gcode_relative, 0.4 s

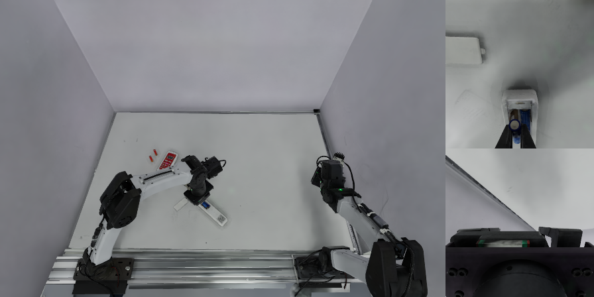R 322 -451 120, 66 -36 -66, 47 88 -1, 60. L 247 60 46, -9 -3 -100, 71 -70 -4, 9. Camera -116 -25 964, 56 -1 -83, -1 -100 0

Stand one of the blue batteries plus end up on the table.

T1 G91 G1 X0.0 Y0.0 Z0.0 A0.0 B0.0 C0.0 S59.9
T2 G91 G1 X28.5 Y-21.5 Z18.5 A-2.6 B-10.4 C-8.8 S3.7
